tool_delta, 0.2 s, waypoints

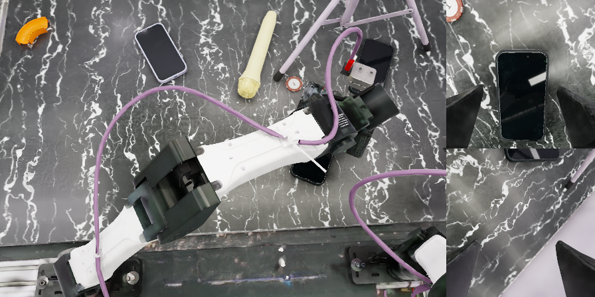R 435 660 257, -38 62 69, 49 -49 72, 90. L 205 741 289, 23 81 54, 92 1 -40, 90. Camera 798, -1 95 32, 100 1 0

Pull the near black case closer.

R500500500500500500500 L492503519501500500500
